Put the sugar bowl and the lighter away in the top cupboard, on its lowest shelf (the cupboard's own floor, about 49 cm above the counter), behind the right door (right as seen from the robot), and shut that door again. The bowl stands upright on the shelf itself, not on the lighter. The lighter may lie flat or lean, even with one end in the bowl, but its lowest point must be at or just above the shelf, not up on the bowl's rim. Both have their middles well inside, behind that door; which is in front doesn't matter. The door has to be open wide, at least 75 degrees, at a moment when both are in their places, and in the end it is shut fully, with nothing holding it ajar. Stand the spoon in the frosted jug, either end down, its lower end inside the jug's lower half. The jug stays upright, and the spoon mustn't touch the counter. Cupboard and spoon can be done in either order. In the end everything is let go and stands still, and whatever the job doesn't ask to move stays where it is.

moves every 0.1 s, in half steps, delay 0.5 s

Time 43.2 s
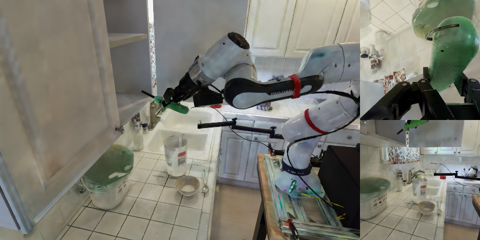C527 R482585442440570539431479431038e639549408

R411500523
R409502526
R407502526
R413502523
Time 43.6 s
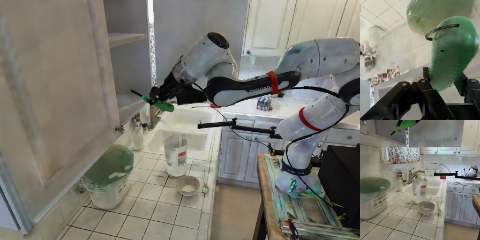C527 R469585446440570539431480431038e626546412

R411504525
R411506525
R417512524
R416520526
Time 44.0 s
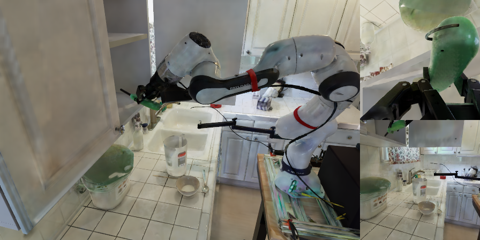C527 R456585451440570538431479431038e613546417

R416528526503502493490
R420534526504502491490
R436538518506502490490
R446548514507502492490
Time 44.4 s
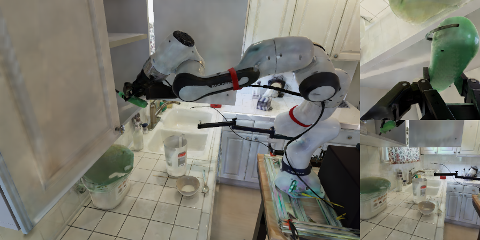C527 R441583456438569537432476431038e600548422

R455554508507502492490
R460558506505502493490
R465558508504502491490
R471552508504502491490
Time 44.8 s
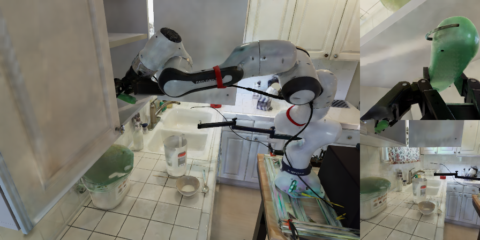C527 R432582460437569536432474431038e591552425

R477552507504500491490
R483552506505500493490
R486556503503500493490
R486558503503500493490
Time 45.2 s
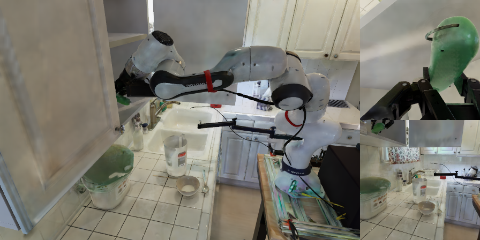C527 R427584461438569537432475432038e585556425

R486556503503500493490
R487550505503500493490
R489544504
R489540504
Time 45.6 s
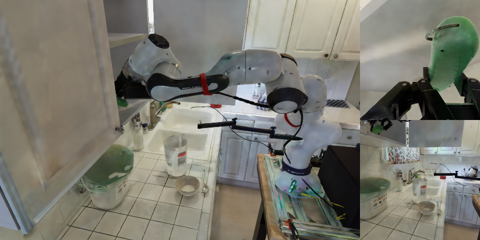C527 R425587462438569538431475432038e582559425

R490538502
R490538502
R490534502
R493524504
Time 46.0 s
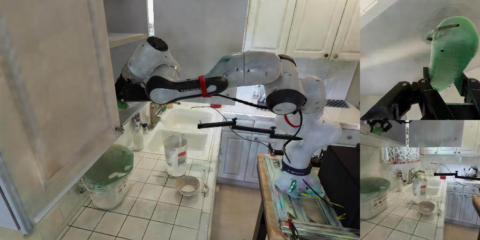C527 R424589462439570538431476432038e581559425

R497510503
hold
hold
R504498499
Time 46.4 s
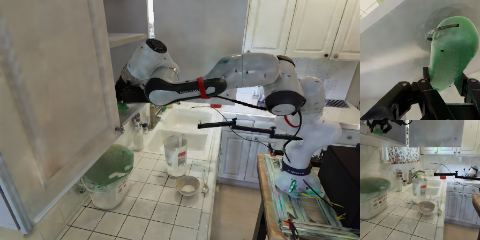C527 R424592462440570537431477432038e580560424

R504498499
R504498499
R504498499
R504498499
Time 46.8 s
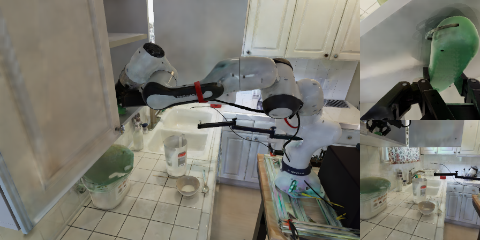C527 R422594462440570539430478431038e579562424

R504498501
R504498501
R504498501
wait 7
R502502498
R502504498
R502502498500500500517
R502502500500500500517
R502502500500500500517
R502502502500500500510
hold
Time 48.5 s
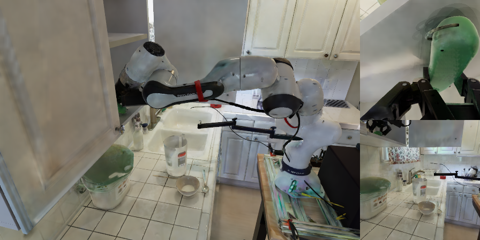C527 R423594462440571538430478432038e579562424

hold
hold
hold
hold
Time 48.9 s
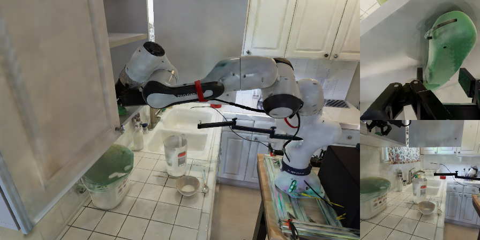C527 R423594462440571538430478432054e579562424

hold
hold
hold
hold
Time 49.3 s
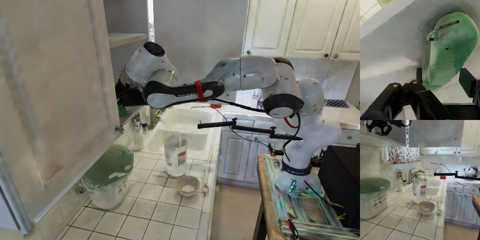C527 R423594462441571538430478432055e579562424

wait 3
R515476493
R532454485
R558446477
R580452471
R582468474
R591490474493502497500
R596506479494504499500
R600514480494504501500
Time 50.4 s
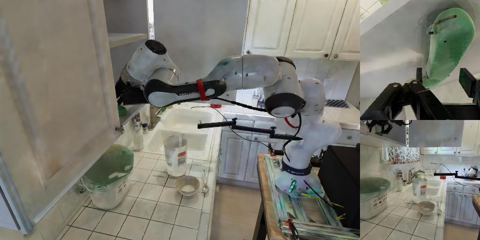C527 R425589461440569539431479431055e583559423

R601528482494504501500
R597540485494502501500
R594548490492502502500
R584556500493504504500e579482485
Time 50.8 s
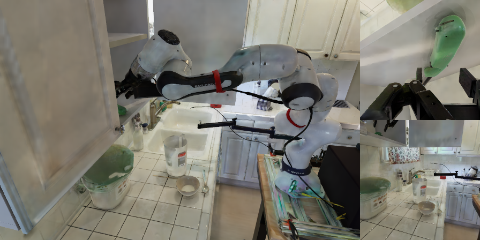C527 R436584458440570539431480430055e593553421

R577558506495504503500e568490481
R570558511495506505500
R549536510497506507500
R545534511497508507500
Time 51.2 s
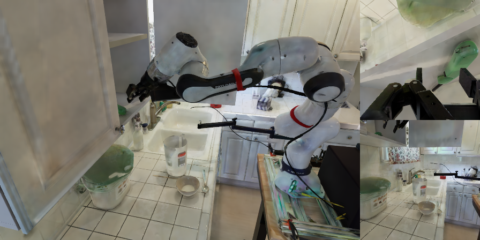C527 R452588456441571538431481430055e608546419

R546534513500508508500
R550542516502510508500
R540526514502510510500
R540526514504512509500
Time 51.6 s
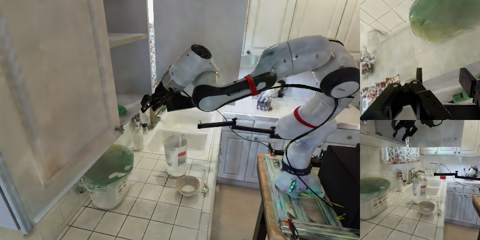C527 R464600456443574536431480430055e617544419

R542528513504514511500
R546536515504516511500
R538522514504516511500
R538524514505518513495
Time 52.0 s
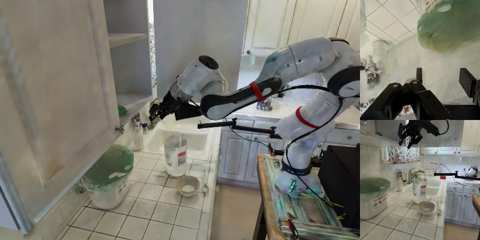C527 R470609457444575535431480431055e621543418

R537528512505520513495
R541540512505520513500
R531526510505518513500
R531530510507520515500
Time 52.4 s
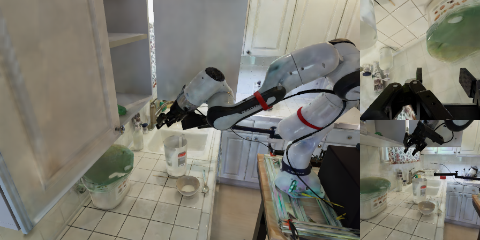C527 R477619458445575536429481432055e624545415

R533534509507522515500
R537544510507522515500
R525528513507520515500
R526530515507520515500
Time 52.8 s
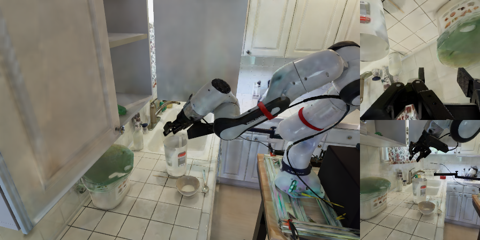C527 R484628459446575540426481436050e627547411

R524536517507522515500
R528548516507522515500
R518532517507520515500
R518536519507520515495
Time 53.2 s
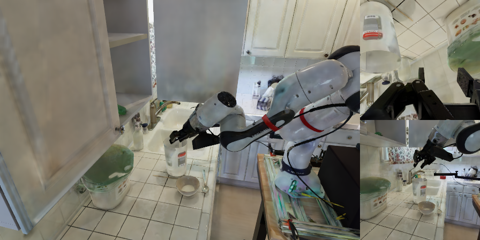C527 R492640459448573544422480441050e628551405

R518540519507522515495
R522552518505522513500
R514536517505518513500
R514540519505518513500
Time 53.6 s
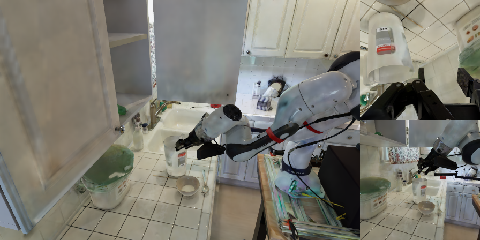C527 R498649459450572548419480446050e629555400

R516544519505520513500
R520558518505522513500
R510542516505518513500
R510544518505518513500
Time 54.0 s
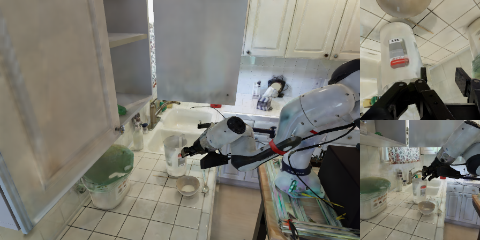C527 R504658459453572551416480450045e629559395

R512550518504520511500
R518562519504522511500
R510548516504518511500
R510552518504518511500
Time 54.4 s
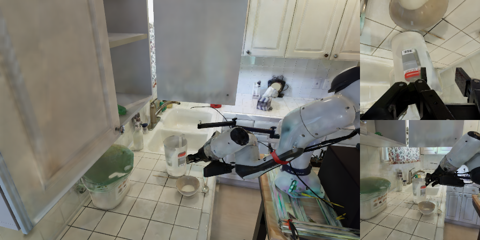C527 R510668460456571555413480456045e629564391

R512558518503518512500
R516566517503520512500
R510554518503518512500
R506548517503516512500
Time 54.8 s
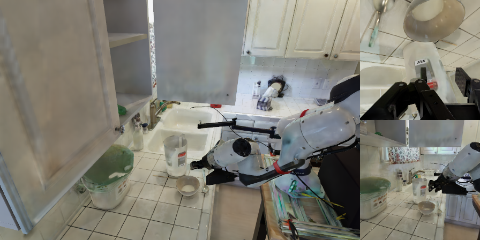C527 R516677461459571558410480461045e628569388

R499540516503514512500
R497538515503514512500
R495534513502512510500
R490530510502512510500
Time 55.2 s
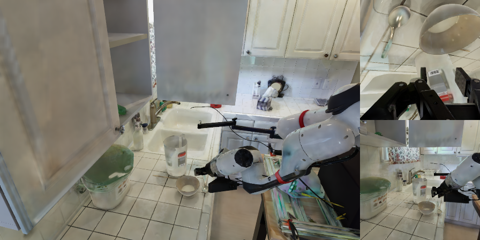C527 R522688461463570561408480468045e626575384

R486526509500510510500
R483524508500510510500
R481522508500510510500e484542483
R481522506500510510500
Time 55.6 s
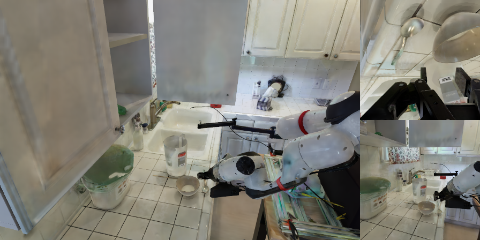C527 R525693462465570563407480470045e625579382

R481522506500510510500
R479518507502508508500
R477514507502508508500
R477510507500508508500
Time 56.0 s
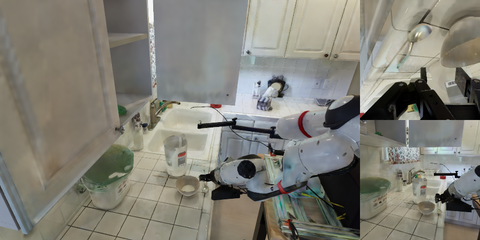C527 R528697463466569564406480472045e625581381

R477510507500508508500
R477510507500508508500
R477508505500508508500
R479508507499506506500
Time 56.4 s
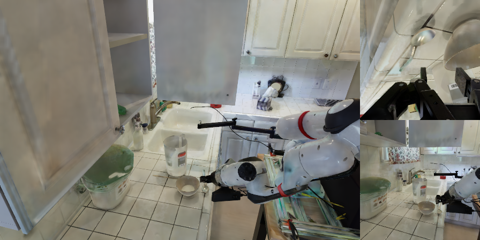C527 R528699463467569564406479473045e625583380

R485506505
R493504504
hold
R502498498
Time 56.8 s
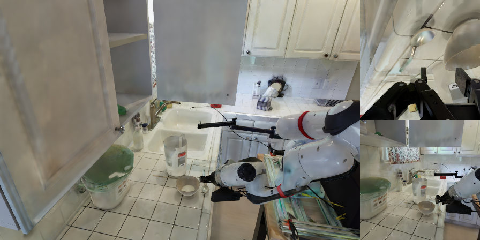C527 R528699463467569565406478475045e624584380

R503498497
R505498497
R505498497
R505498497
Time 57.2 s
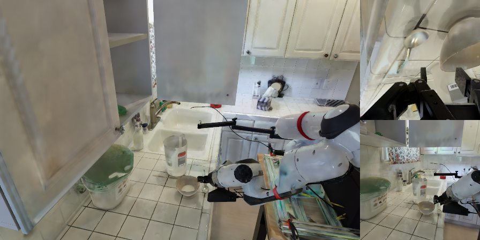C527 R525700464466568565406476477045e622586379

R505498497
R505498497
R505498497
R504498499
R504498501
R505498503
R504498501
hold
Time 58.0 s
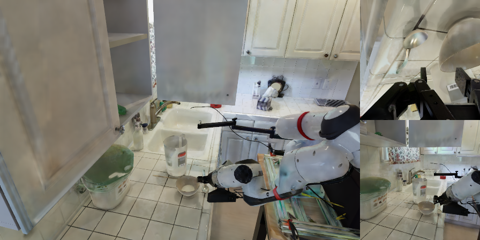C527 R525700464466568565406476477045e622587379

hold
hold
hold
hold
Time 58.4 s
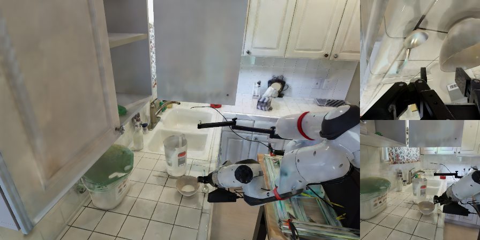C527 R525700464466568565406476476045e622587379

hold
hold
hold
hold
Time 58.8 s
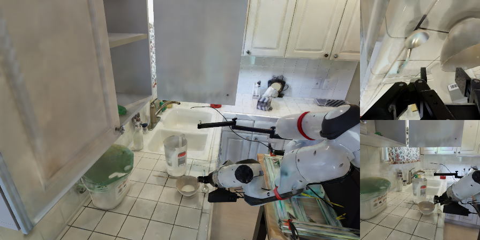C527 R526700464466568565406476477045e623586379

hold
R488516509
R478528513
R473534516
R467540519
R465540520
R467538519
R469534519506496501500
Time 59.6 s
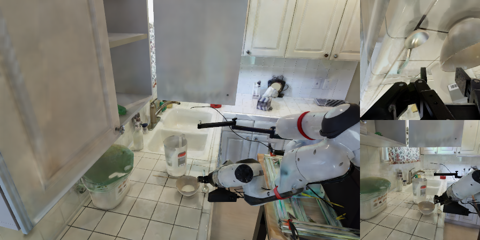C527 R526700464467568565406476477045e622586379

R473528516506496501500
R473526516506494501500
R475526516506494501500
R475528518506496501500
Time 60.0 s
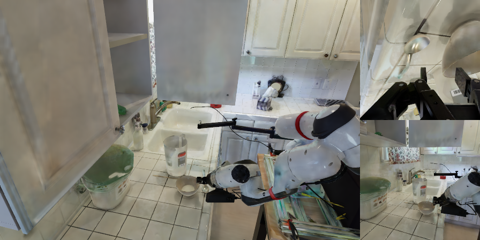C527 R524704466468569564405475479045e617587380

R475528518506496499500
R476524513504496499500
R478520511504496501500
R481518508504494499500
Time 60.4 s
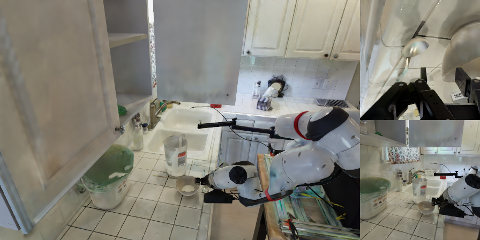C527 R523706467468569565405475479045e613589380

R483516508504494499500
R483516508504494499500
R484516510506494499500
R486514509506496499500
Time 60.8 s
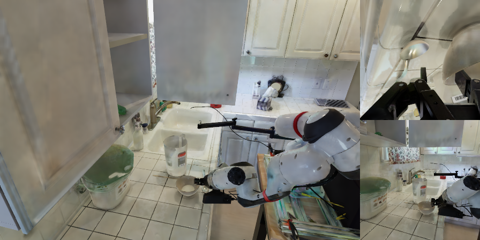C527 R522708468468569565405475480045e611590380

R490510508
R493504504
R496500501
hold
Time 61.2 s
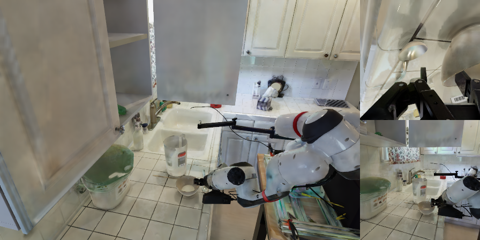C527 R521708468467569565405475479045e610591380

R501498496
R503498495
R503498497
R503498497
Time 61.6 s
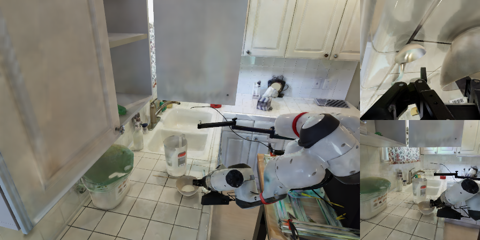C527 R520710470467567566406476477045e609594379

R503498497
R503498497
R503498497
R503498497
R503498497
R503498497
R503498497
R504498499
R504498499
R504498501
R505498503
R505498503
R502498502
hold
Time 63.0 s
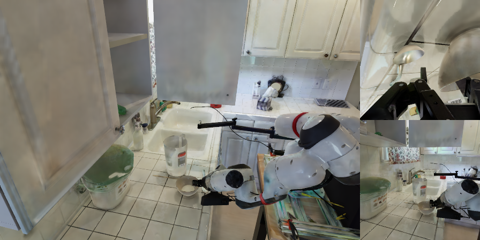C527 R519710469466567566406476476045e609595379

hold
hold
hold
hold
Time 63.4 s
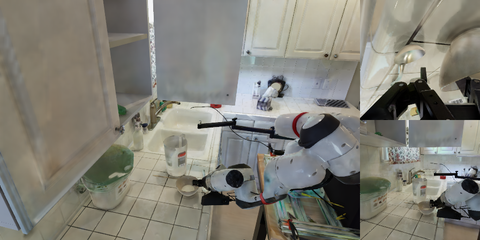C527 R520710469467568566406476477045e609594379

R500500502500500500460
R500500502500500500460
R500500502500500500460
R500500500500500500469
R500500500500500500478
R500500500500500500488
R500502500500500500493
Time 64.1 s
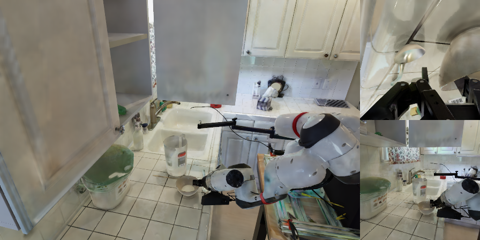C527 R520710469467568566406476477037e609594379

R500502500500500500493
R500502500500500500493
hold
hold
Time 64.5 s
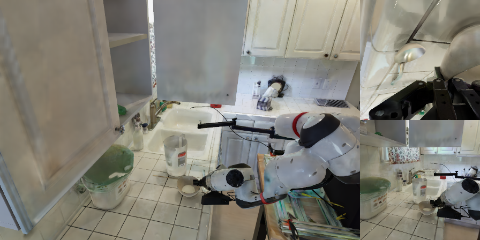C527 R520710469467568566406476477007e609594379

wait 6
R495468503
R489436506
R482390510
R482360510
R484346510495496497493
R486344509493494495493
R486348511493492495493
R484352510495490495493
